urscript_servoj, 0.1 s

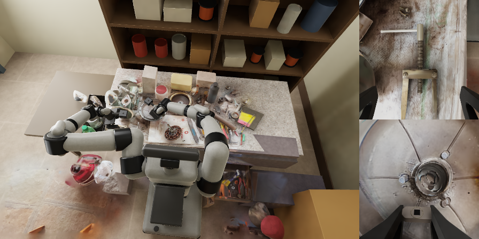R joints -57 -9 -82 -59 71 41 9, 449 169 38, 25 37 -90, 83 -56 0, 26. L joints -24 107 -42 -117 19 -12 -53, 323 354 122, 2 -37 -93, -100 -1 -2, 82. Camera -199 -32 1178, 48 2 -88, 7 -100 2
servoj([-0.9882, -0.1497, -1.4244, -1.0263, 1.2427, 0.7139, 0.1602]) # right
rq_move(183) # right
servoj([-0.4152, 1.8664, -0.7270, -2.0365, 0.3373, -0.2008, -0.9290]) # left
rq_move(23) # left

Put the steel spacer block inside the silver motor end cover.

servoj([-0.9756, -0.1592, -1.4334, -1.0067, 1.2245, 0.7060, 0.1483]) # right
rq_move(255) # right
rq_move(21) # left
